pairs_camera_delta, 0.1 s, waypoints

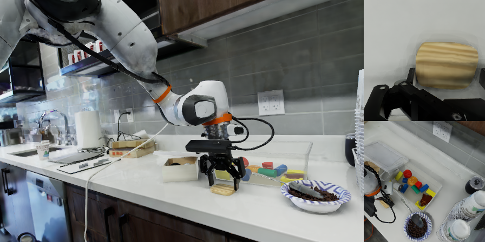R 137 218 691, 13 99 10, -79 4 62, 87. Camera 279, -10 -99 -6

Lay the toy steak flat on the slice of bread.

position x=+0 y=-2 z=+0 rotation rx=-0.2 ry=-0.2 rz=+0.2 grip=+1
